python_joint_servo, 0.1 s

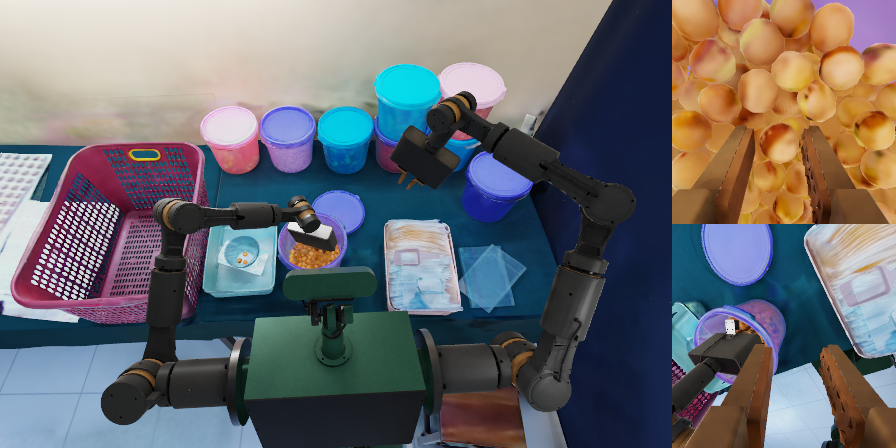R joints 61 76 146 68 143 -76 -105, 455 -209 403, 10 25 -96, -57 -78 -26, 20. L joints -52 100 41 -83 -142 47 -38, 446 31 83, 4 -17 -98, -42 -90 14, 20. Camera -149 -7 1153, 54 -2 -84, -5 -100 -1
right.servo_j([1.059, 1.322, 2.548, 1.195, 2.501, -1.326, -1.824])
right.gripper.move(0.020)
left.servo_j([-0.909, 1.751, 0.717, -1.453, -2.480, 0.821, -0.662])
left.gripper.move(0.020)

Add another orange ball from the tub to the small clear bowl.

right.servo_j([1.056, 1.325, 2.547, 1.199, 2.501, -1.325, -1.825])
left.gripper.move(0.015)
